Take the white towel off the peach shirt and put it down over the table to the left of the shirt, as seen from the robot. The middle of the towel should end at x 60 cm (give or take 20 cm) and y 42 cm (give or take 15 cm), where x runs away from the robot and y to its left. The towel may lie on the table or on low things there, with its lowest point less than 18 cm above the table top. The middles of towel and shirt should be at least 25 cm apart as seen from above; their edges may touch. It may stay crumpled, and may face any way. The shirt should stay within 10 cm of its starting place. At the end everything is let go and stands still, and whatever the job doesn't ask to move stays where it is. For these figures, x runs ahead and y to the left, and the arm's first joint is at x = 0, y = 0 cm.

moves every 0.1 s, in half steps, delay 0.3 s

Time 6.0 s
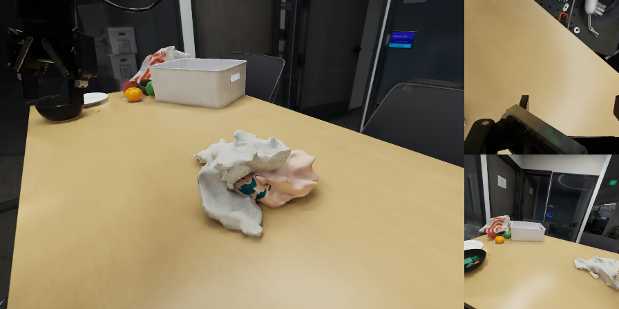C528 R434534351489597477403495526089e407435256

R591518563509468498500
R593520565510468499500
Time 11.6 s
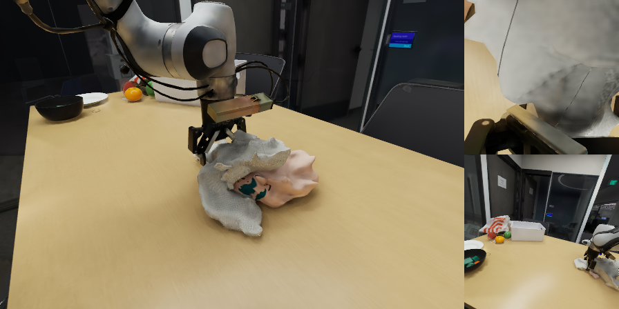C528 R493587394499600501416499447089e444455309

R495504488497498497460
R491506487497500497460
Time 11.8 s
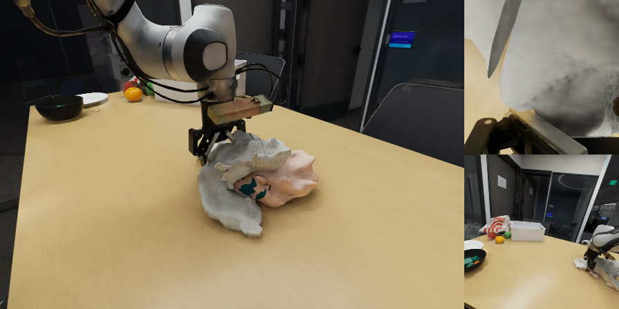C528 R493588394499600501416499447081e444455309

R487510482497500497460
R484512479497500497460
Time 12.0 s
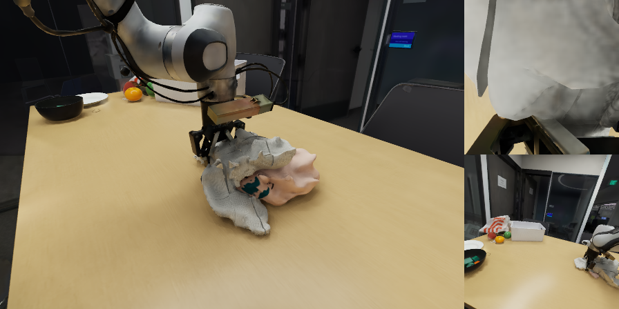C528 R493587395499600501416500446061e444455309

R481512479497500497460
R474502475496500498460
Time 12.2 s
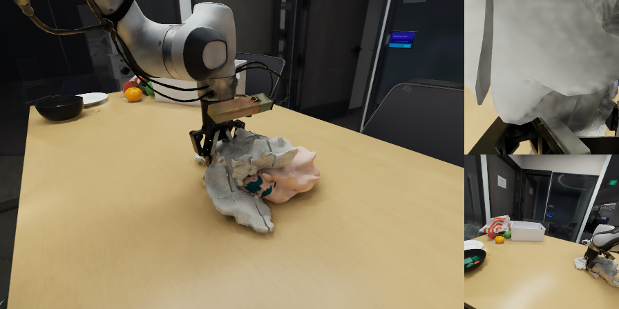C528 R493587395499600501416500446059e444455309

R469492471
R459472467
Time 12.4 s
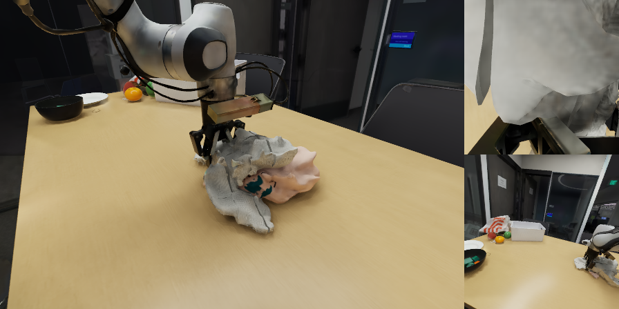C528 R493587395499600501416500446059e444455309

R454452463
R451422461496500498460
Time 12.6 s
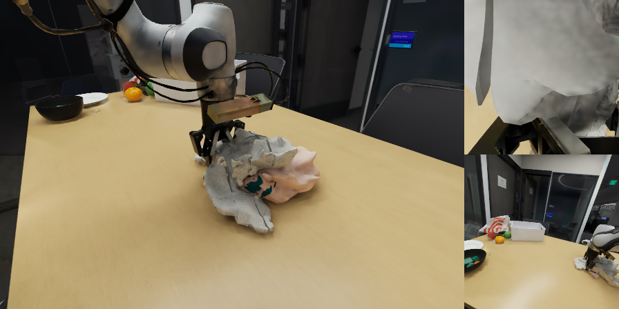C528 R493587395499600502416500446059e444455309

R448398458496502498460
R450376459495502497460
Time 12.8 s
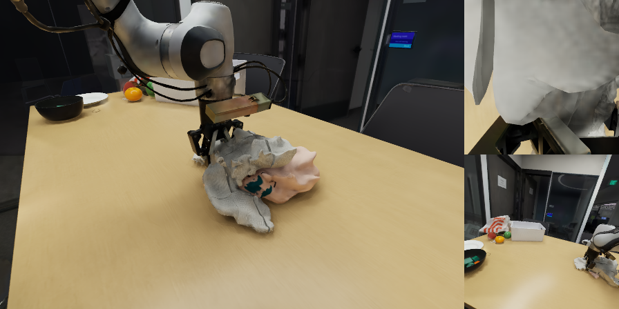C528 R492586394499600502416500446057e443454308

R451364461493504498490
R454360466494504500490
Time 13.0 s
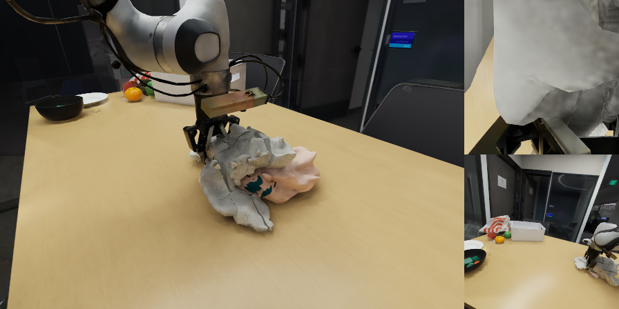C528 R489580394499600502417501445056e440450305

R458362471494504500490
R457364479494506500490
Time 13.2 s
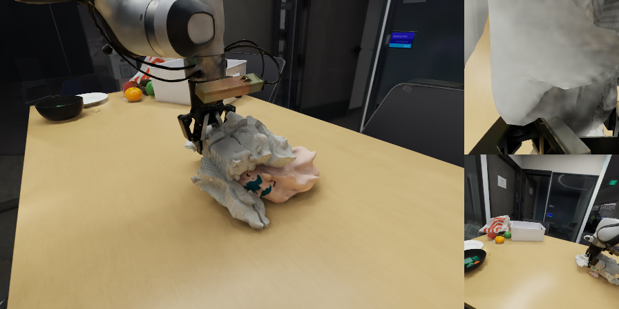C528 R487571393500600502417501444055e437447300

R458368489494506500490
R462384497494506500490
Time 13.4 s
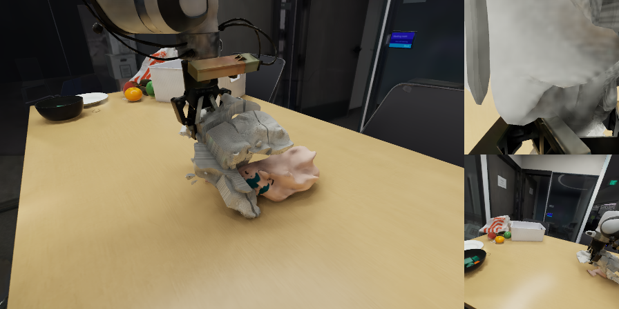C528 R485561393500600502417501444055e434444296

R465400499494506500490
R475436496494506500490
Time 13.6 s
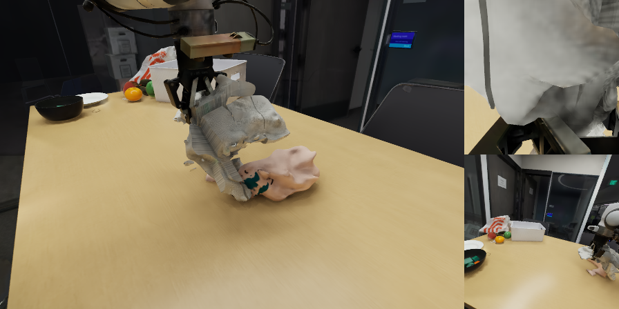C528 R483554393500600502417501444055e432442293

R481466490494508500490
R487486485493508501490
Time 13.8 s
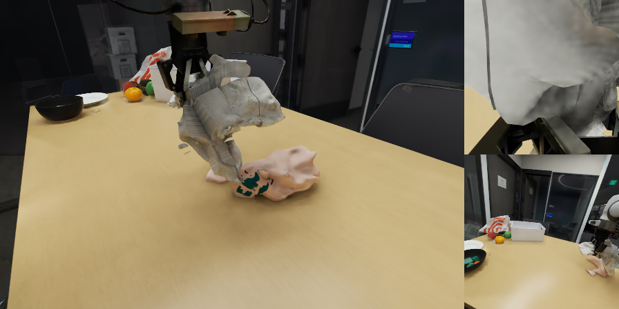C528 R481545394500600502417502444055e429440290

R490494482493508501490
R490494482493506501490
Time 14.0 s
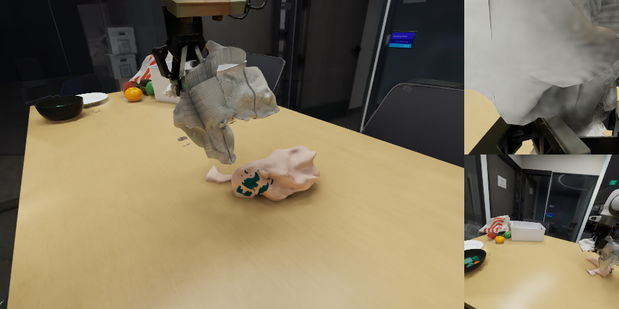C528 R480540395501600503418502443055e428440289

R491494484494506500490
R494492487496506501490
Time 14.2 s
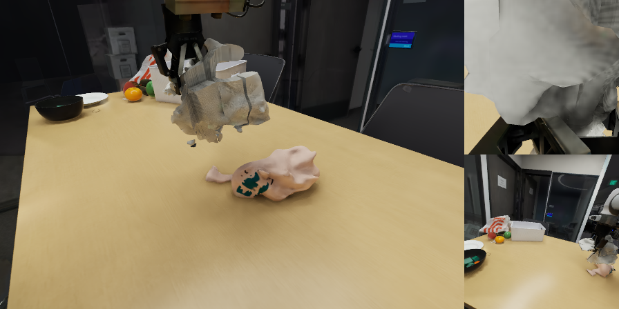C528 R479540395501600502417502444055e428440289

R496492490
R499492493
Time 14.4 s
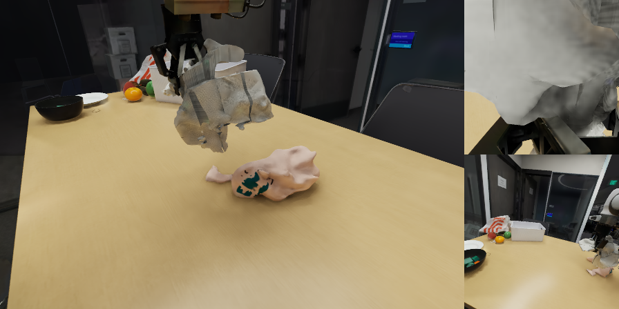C528 R479540394500600501417501444055e428440289

R500494494
R502498496
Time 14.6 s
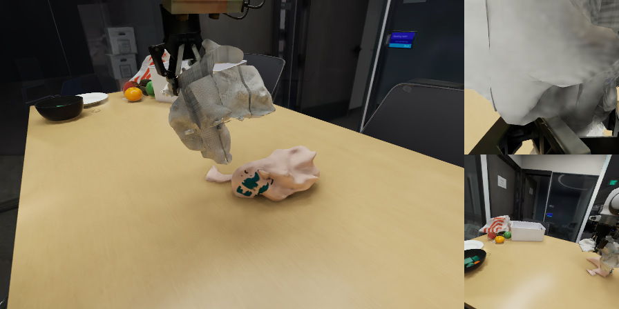C528 R478540393499600500416500446055e428440289

hold
hold
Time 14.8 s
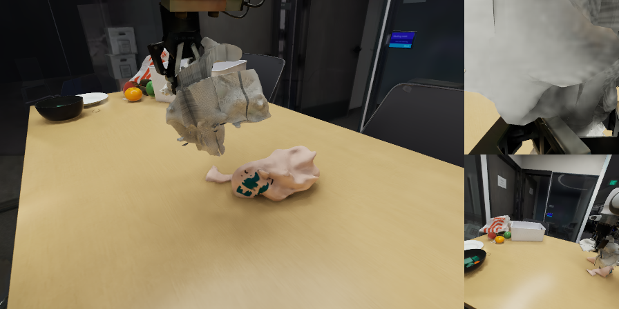C528 R478539393499600500416499446055e428439289

hold
hold
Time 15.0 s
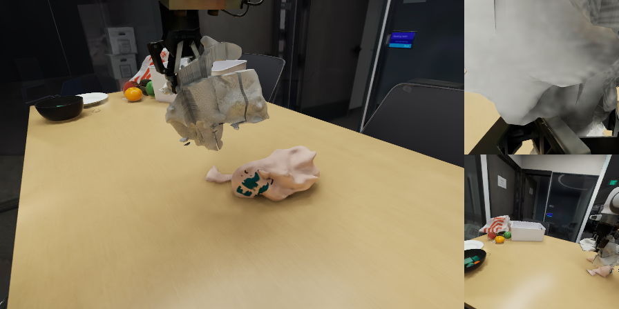C528 R478538393500600500415500447055e428439289

hold
hold
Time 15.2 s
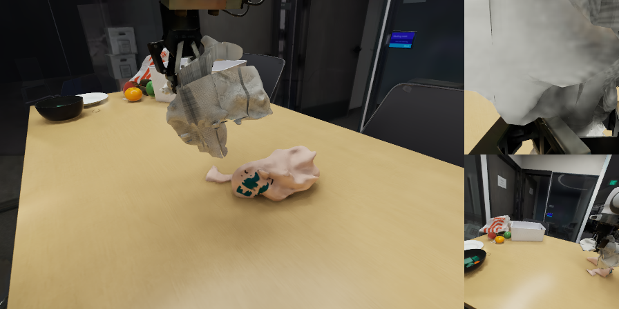C528 R478538393500600500415500447055e428439289

hold
hold
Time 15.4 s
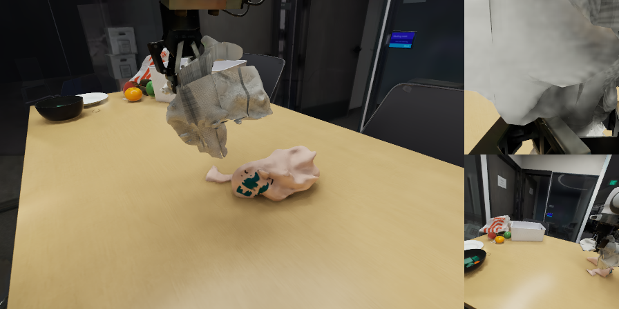C528 R478538393500600500415500447055e428439289

R484502515
R467500529
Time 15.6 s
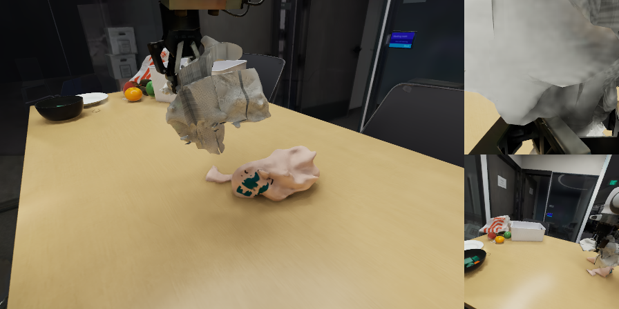C528 R478539393499600500415499447055e428439289

R448502547
R434506562
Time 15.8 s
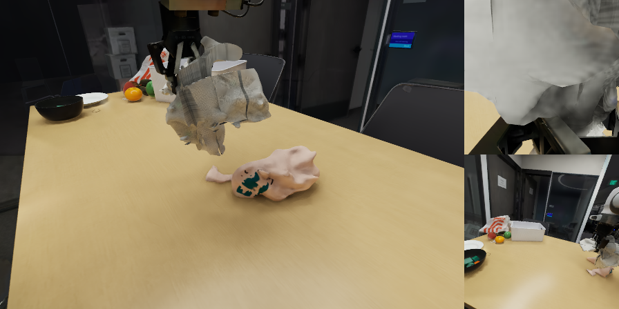C528 R478539393499600500416499446055e427439289

R440508565
R442514571
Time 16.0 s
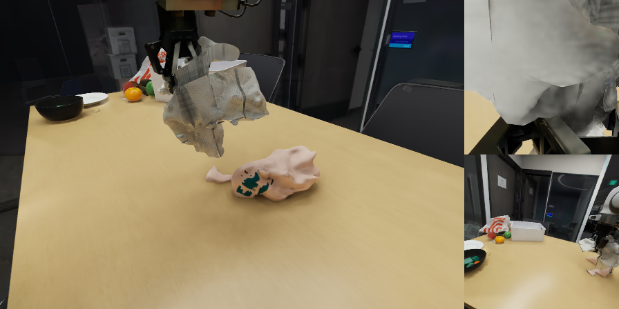C528 R474539394499600500416499446055e427439289

R446518575
R446522578
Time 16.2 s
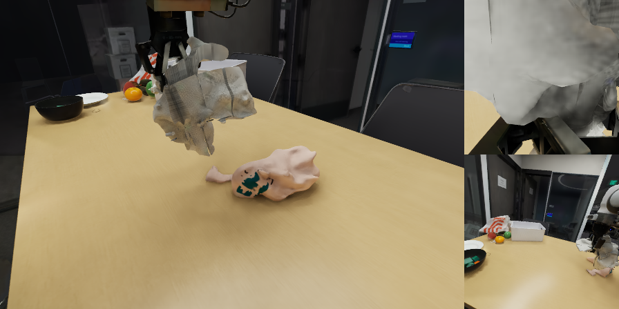C528 R469539397499600500416499446055e426439290

R445526579
R443530583
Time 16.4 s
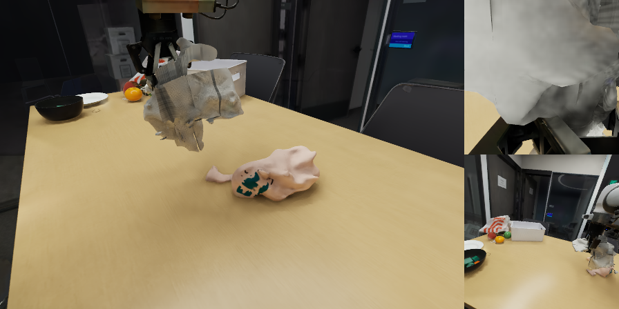C528 R464540401499600500416499446055e426440292

R445532582
R444536585
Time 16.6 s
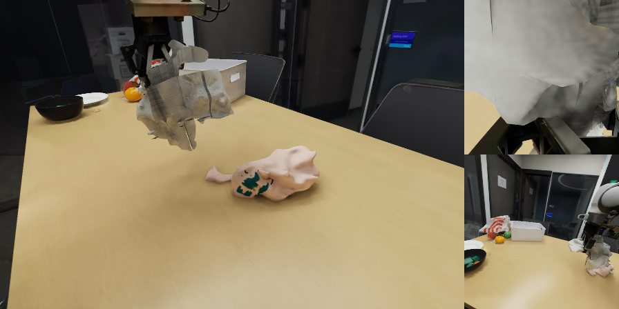C528 R458541406499600499416499446055e426441295

R444538585
R444540585
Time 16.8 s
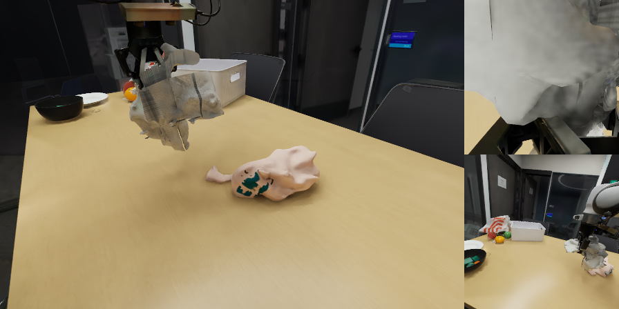C528 R452543410499600499416499446055e426443298

R446544586
R446548586
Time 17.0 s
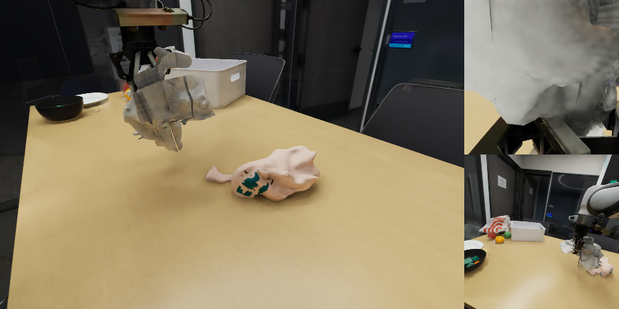C528 R447546414499600498416499446055e426445302

R447548585
R446552586
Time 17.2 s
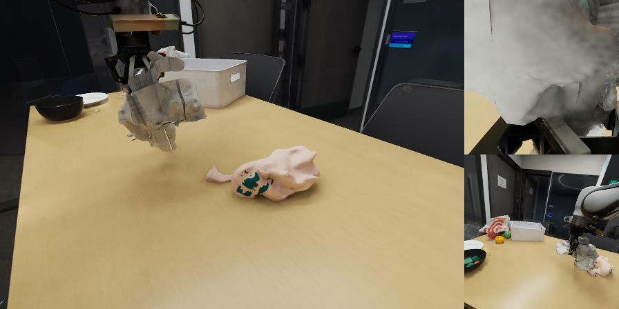C528 R443548417500600498416498446055e426446304

R446554586
R446554586
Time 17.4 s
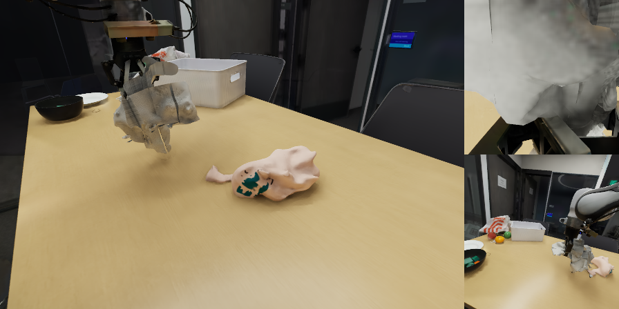C528 R437552422500600498416499446055e425449309

R444558585
R444560585
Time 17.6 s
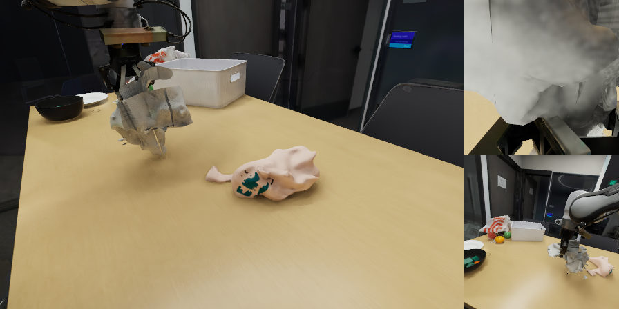C528 R434554425500600498416499446055e425451312

R446560583
R446562583
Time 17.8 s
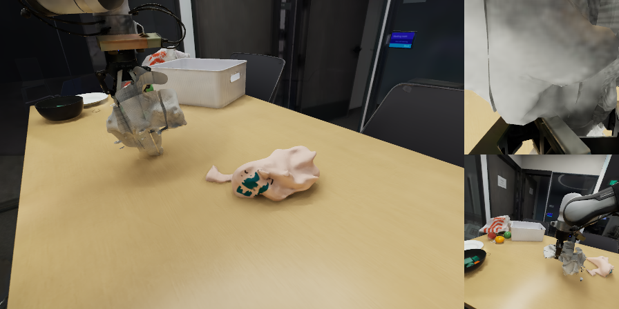C528 R429558429500600498416499446055e424454316

R446564583
R449564581
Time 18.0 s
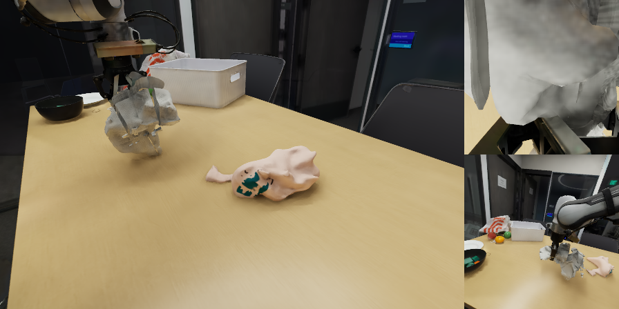C528 R424562434500600498416499445055e423459321

R465550566
R471544561
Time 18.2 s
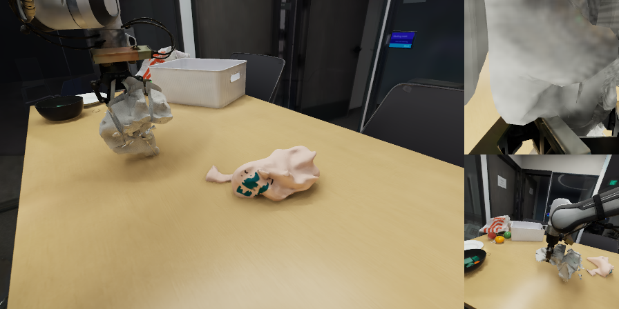C528 R419566438500600498416499445055e422463325

R477538555
R479534551
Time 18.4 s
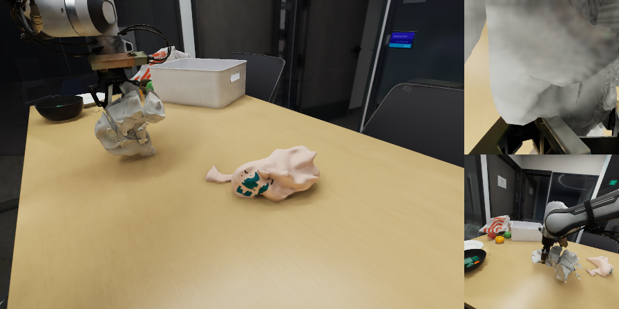C528 R415570441500600498416499445055e421466328

R480532547
R485528540
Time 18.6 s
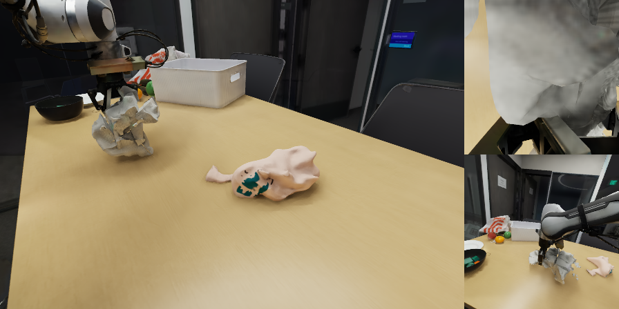C528 R413572443500600498416499445055e420469330

R488526535
R491524529
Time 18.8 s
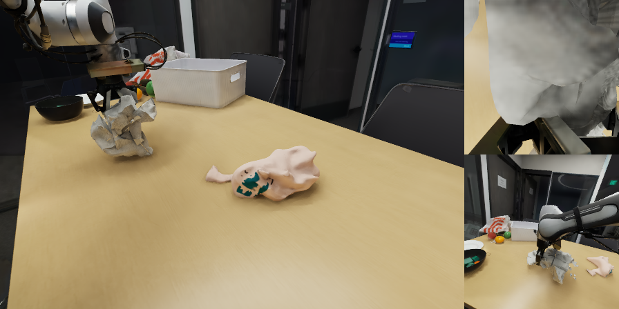C528 R411574446500600499416499445055e420472332

R493524528
R493522525
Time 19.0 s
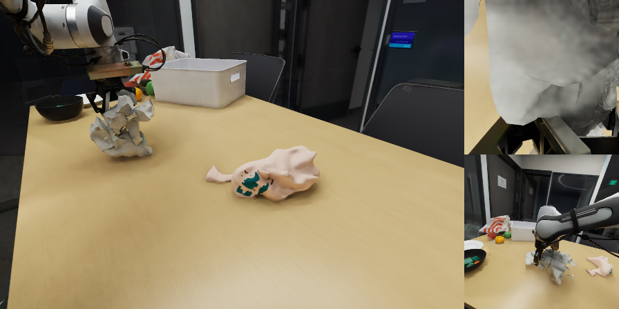C528 R410575447500600499416500445055e419473333

R494522524
R498522518499502499535
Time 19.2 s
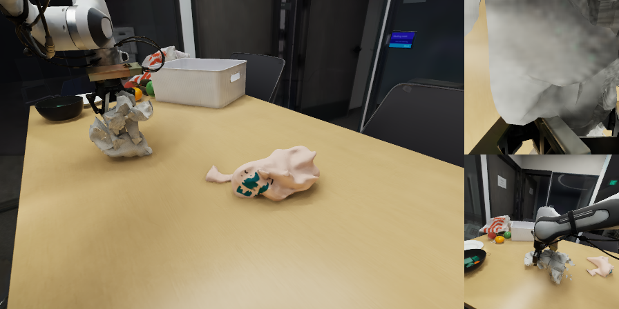C528 R409577449500600500416500445055e419475334

R501520516499502499535
R504518513499502499535
